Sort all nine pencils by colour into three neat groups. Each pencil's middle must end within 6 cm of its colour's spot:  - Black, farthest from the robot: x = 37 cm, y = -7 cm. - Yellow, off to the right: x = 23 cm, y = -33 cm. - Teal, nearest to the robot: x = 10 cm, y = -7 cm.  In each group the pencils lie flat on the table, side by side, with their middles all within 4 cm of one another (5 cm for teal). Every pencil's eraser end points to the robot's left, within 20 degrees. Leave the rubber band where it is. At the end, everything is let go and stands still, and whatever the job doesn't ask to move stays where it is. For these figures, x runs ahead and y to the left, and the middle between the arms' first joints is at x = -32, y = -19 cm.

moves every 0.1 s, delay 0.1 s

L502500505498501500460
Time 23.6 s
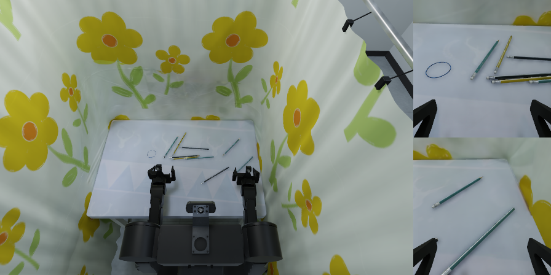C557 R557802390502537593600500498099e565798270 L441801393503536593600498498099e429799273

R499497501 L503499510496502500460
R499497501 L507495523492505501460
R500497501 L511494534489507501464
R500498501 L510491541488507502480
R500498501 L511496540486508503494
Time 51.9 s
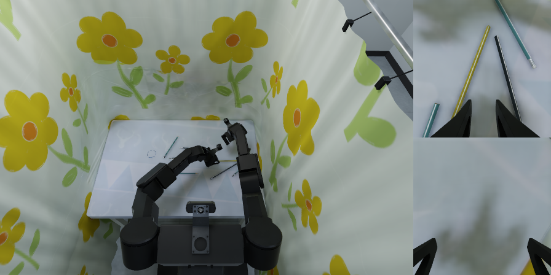C557 R546804444510595530586477546099e563757353 L520807404561578512535487407025e430761352

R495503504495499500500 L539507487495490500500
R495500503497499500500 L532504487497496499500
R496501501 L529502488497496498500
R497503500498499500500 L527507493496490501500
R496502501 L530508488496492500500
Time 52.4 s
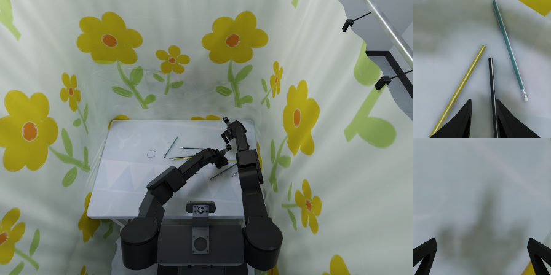C557 R545804445509596526586479547099e562752357 L533808402556581517550484415025e441765350

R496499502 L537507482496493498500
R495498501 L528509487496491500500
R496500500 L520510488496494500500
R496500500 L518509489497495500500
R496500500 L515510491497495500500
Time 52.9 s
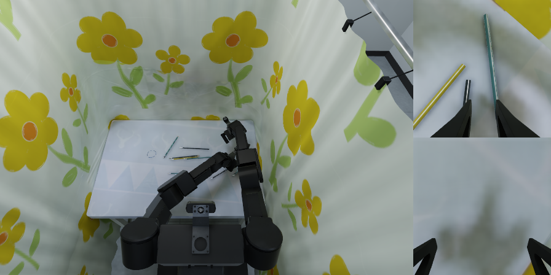C557 R545804445509596525586480548099e561751358 L546809399554581522561480423025e453768348

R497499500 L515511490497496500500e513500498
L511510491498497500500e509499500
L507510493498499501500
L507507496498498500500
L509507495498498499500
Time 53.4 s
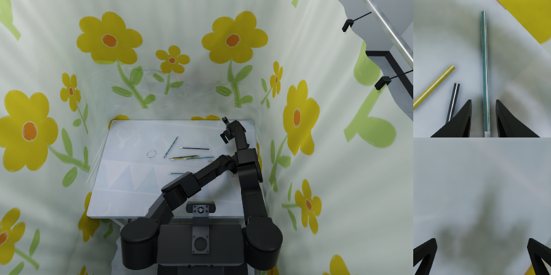C557 R544805445509596525585480548099e561751358 L550812397552583522566478428025e457768347

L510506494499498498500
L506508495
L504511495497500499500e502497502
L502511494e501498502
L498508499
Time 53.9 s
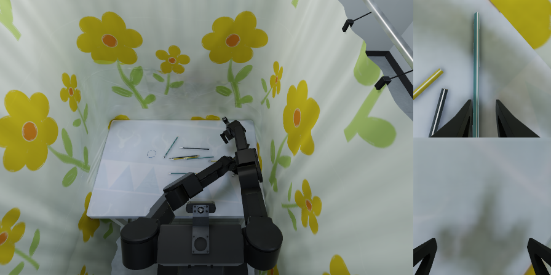C557 R544805445509596525585480548099e561751358 L553814395554582520566473430025e460768347

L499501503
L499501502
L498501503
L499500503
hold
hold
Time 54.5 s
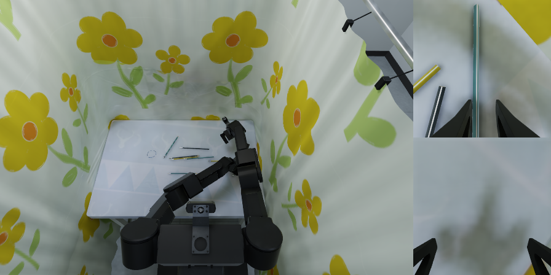C557 R544805445509596525585480548099e561751358 L553815394553582520567474430025e460768347

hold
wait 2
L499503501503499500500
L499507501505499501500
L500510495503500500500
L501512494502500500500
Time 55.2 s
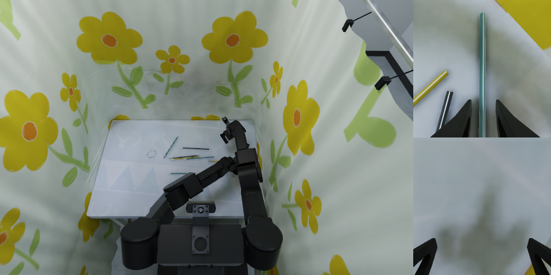C557 R544805445509596525585480548099e561751358 L553815397553581526568478430025e460768347

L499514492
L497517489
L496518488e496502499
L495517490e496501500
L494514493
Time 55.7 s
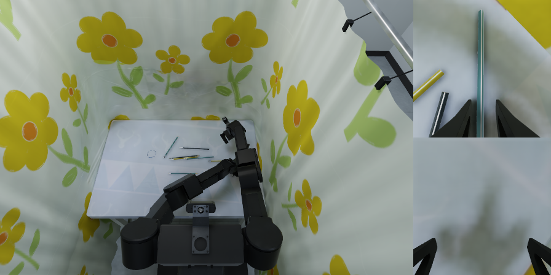C557 R544805445509596525585480548099e561751358 L554818395554580528568479429025e460768347

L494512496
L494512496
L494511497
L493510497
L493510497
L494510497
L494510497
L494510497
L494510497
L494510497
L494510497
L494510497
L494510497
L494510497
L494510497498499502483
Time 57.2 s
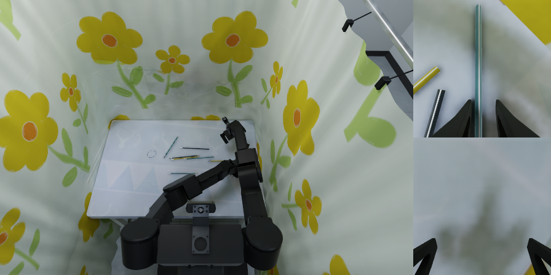C557 R544805445509596525585480548099e561751358 L554818395554579528567479429025e459768347

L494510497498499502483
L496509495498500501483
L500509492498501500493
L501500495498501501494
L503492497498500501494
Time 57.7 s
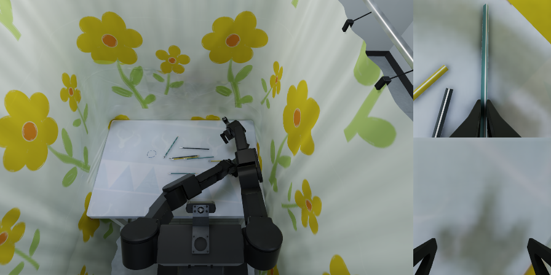C557 R544805445509596525585480548099e561751358 L552819396553580529568480429006e458768347

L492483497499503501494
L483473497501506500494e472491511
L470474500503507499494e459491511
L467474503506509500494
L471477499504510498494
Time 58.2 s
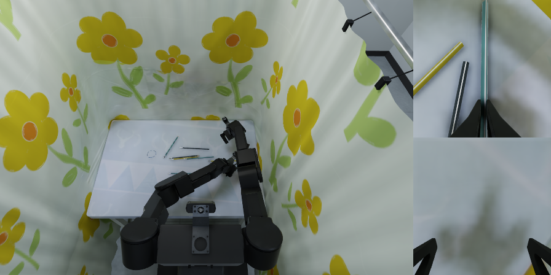C557 R544805445509596525585480548099e561751358 L541816394551583524564482425005e447767349

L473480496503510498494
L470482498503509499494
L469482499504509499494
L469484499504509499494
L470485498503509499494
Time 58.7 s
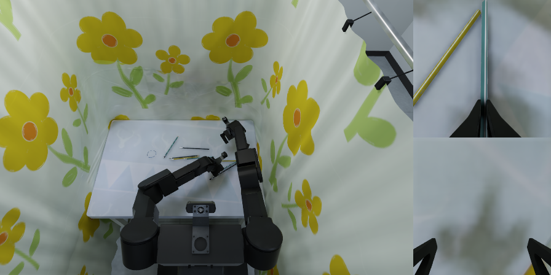C557 R544805445509596525585480548099e561751358 L523813392553583518551485415005e428764349

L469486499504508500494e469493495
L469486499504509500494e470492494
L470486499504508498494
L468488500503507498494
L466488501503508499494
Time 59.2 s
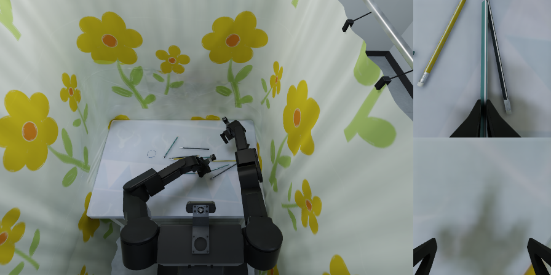C557 R544805445509596525585480548099e561751358 L505812389554584511536489407005e413760346

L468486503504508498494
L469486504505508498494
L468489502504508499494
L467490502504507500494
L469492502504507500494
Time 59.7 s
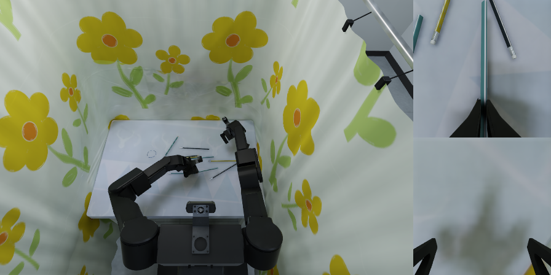C557 R544805445509596525585480548099e561751358 L488811388556583506521492403005e399753343

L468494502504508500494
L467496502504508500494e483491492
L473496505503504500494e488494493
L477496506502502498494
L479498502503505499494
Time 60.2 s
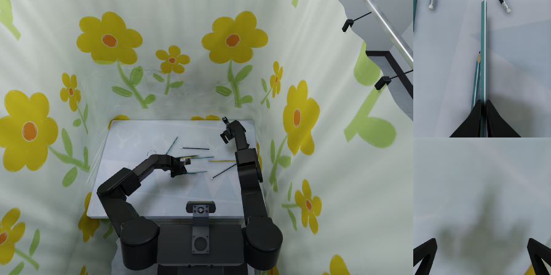C557 R544805445509596525585480548099e561751358 L472811386556583501508496400005e391748339

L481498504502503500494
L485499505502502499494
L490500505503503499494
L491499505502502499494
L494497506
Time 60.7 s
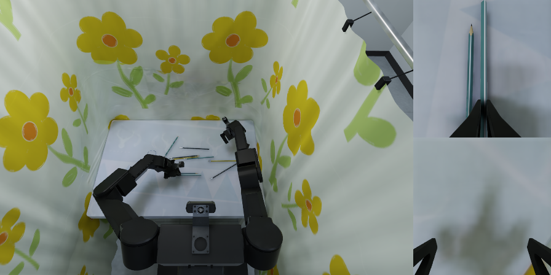C557 R544805445509596525585480548099e561751358 L463815385556583498500498400005e388747337

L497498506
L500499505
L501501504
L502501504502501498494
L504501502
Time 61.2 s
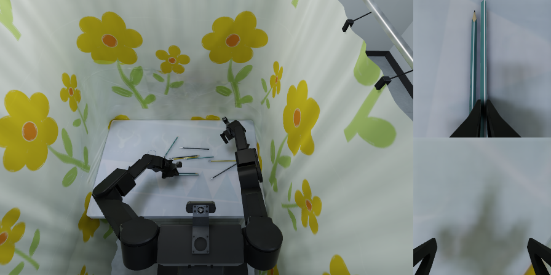C557 R544805445509596525585480548099e561751358 L460817386555583499500499400005e387747337

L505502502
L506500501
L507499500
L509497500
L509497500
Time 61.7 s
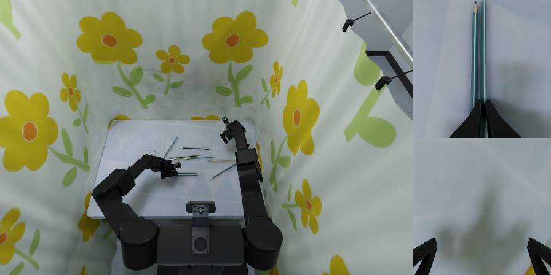C557 R544805445509596525585480548099e561751358 L458818387555583500500500400005e387747337

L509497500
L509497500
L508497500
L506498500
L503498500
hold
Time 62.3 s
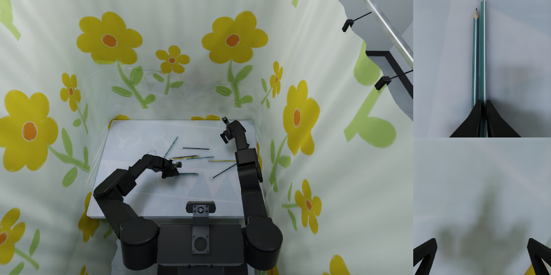C557 R544805445509596525585480548099e561751358 L460818387556583500500500400005e388747337

hold
L501500500500500500514
L500500500500500500507
hold
hold
hold
